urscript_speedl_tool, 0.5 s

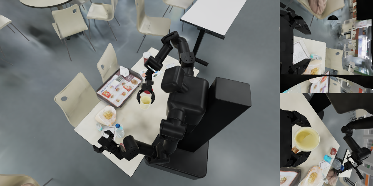R 47 1203 638, -6 68 -73, -99 -11 -1, 92. L -298 1198 352, -67 59 45, 54 -2 84, 108. Camera 1312, 0 85 53, 100 0 0

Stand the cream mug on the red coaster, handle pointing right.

speedl(in_tool([0.000, 0.011, -0.007, -0.18, 0.07, 0.19]), a=5) # right
rq_move(77) # right
speedl(in_tool([0.000, 0.000, 0.000, 0.00, 0.00, 0.00]), a=5) # left
rq_move(0) # left
